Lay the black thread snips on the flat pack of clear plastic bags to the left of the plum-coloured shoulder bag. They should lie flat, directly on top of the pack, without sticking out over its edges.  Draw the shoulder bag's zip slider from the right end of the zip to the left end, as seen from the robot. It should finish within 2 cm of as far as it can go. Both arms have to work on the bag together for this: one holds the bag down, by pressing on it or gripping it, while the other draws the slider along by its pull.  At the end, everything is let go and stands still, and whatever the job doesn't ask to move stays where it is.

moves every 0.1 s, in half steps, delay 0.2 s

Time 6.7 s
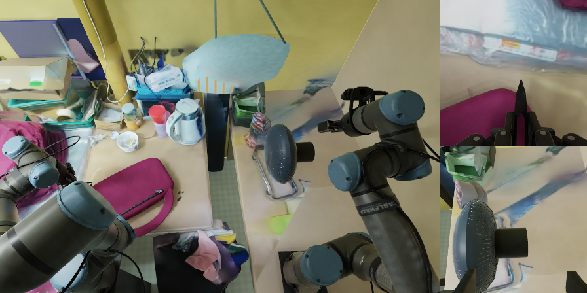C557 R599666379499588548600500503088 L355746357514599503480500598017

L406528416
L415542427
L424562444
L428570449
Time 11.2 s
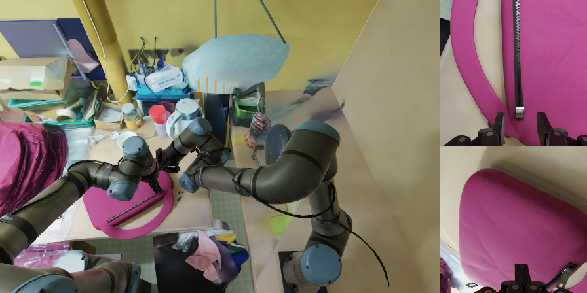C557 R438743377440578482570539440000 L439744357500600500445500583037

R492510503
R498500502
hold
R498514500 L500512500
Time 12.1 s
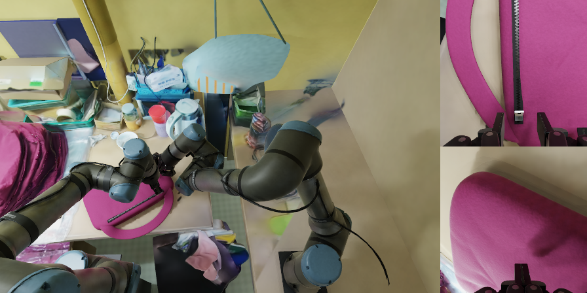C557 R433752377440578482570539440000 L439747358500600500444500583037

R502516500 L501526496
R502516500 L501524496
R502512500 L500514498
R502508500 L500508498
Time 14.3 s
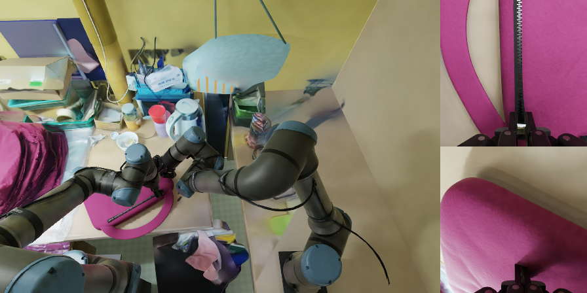C557 R433756377440578481570539440000 L437753356500600500444500583010

L409500438
L411500440
L411500440
L411500440
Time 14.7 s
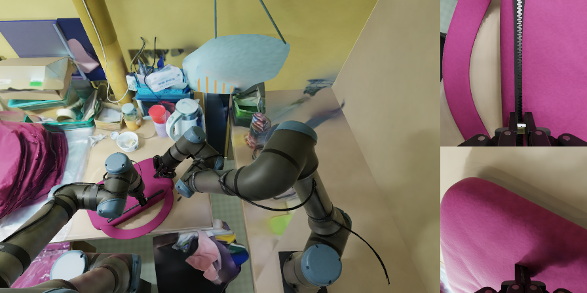C557 R433756377440578481570539440000 L423753346500600500444500583010

L409500438
L409502438
L422502448
L435502456
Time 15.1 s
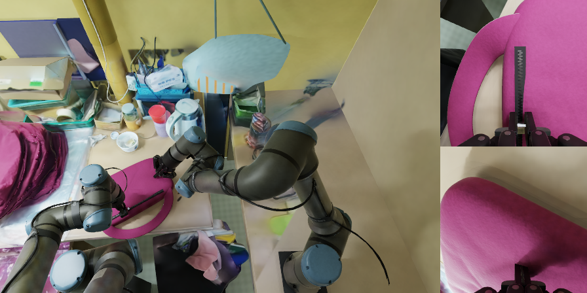C557 R433756377440578481570539440000 L406753335500600500444500583010

L456500468
L465502475
L481502488
L493502495
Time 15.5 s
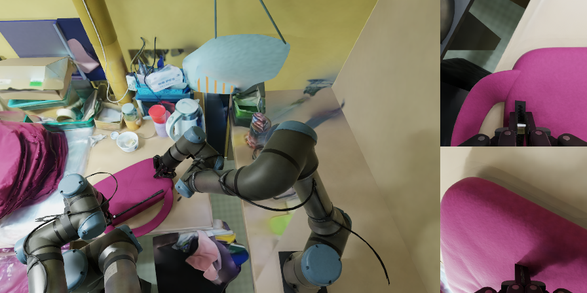C557 R434756377440578481570539440000 L395753328500600500444500583010

hold
hold
hold
hold
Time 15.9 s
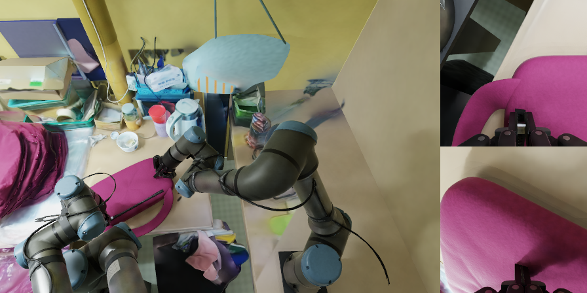C557 R434756377440578481570539440000 L394753327500600500444500583010

L498500498500500500530
L498500498500500500530
R500476500 L500500498500500500530
R502454500 L502500500500500500519
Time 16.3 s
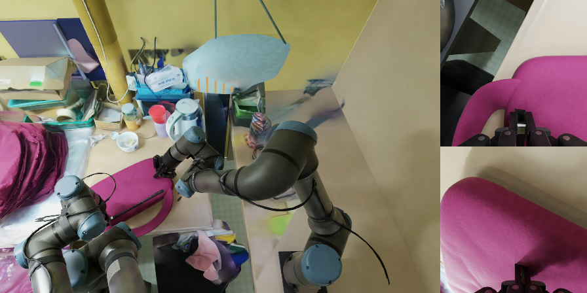C557 R434756377440578481570539440000 L394753327500600500444500583016

R508434501500500500514 L500480500500500500517
R512428503502500500514 L500460500500500500510
R518426502502500502531 L498432502500500500524
R522426503502500502520 L500420502500500500515
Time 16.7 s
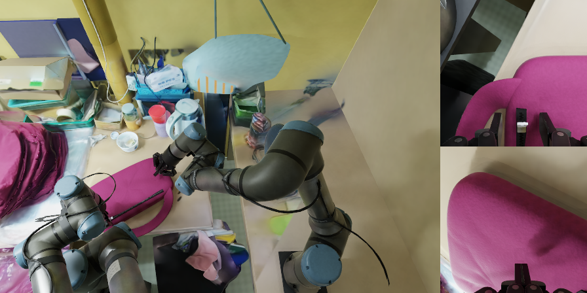C557 R435750377441579481570538440006 L394752327500600500444500583046

R526426503500500502534 L498410502500500500529
R526426501500500500523 L500410500500500500517
R522432501500500502540 L500426500502500500522
R518440502502500502540 L500442500502500500510
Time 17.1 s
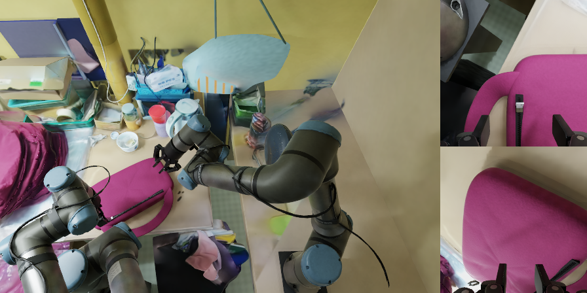C557 R439738378441579481570538440037 L394738327500600500444501583072

R510462501502500502539 L500470500502500500507
R502480500502500502530 L500486500
R498492500500500502519
R496494499500500502507
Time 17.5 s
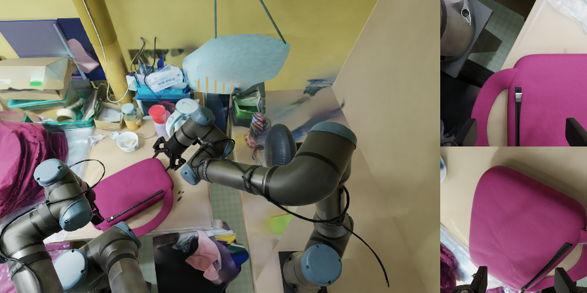C557 R443730378441579482570539440075 L394729327500600500444500583088

R498494500
R498494500
R498494502
R498494502
R498496500
hold
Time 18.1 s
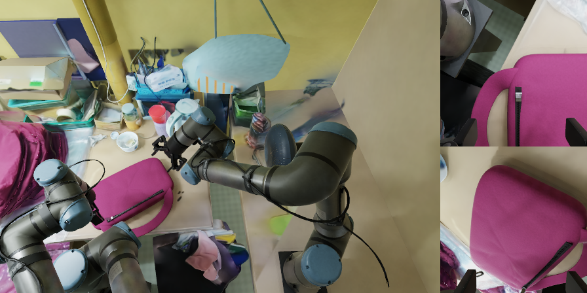C557 R442729378440578481570539440088 L394728327500600500444500583088

hold
hold
hold
hold
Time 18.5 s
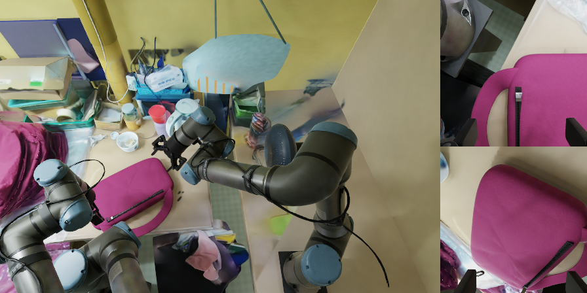C557 R442729378440578482570539440088 L394728327500600500444500583088

hold
hold
hold
hold
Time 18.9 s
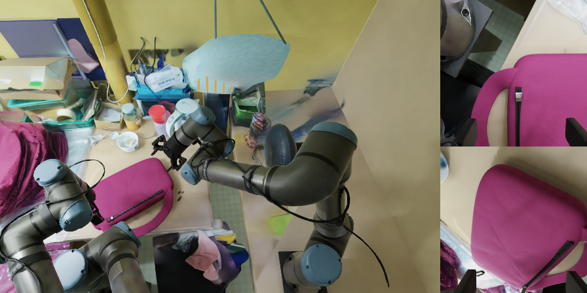C557 R442729378440578482570539440088 L394728327500600500444500583088

hold
hold
hold
hold
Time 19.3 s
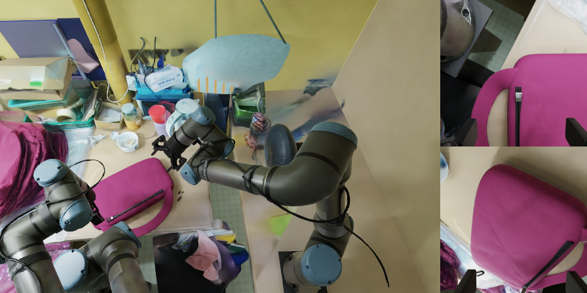C557 R442729378440578482570539440088 L394728327500600500444500583088

done
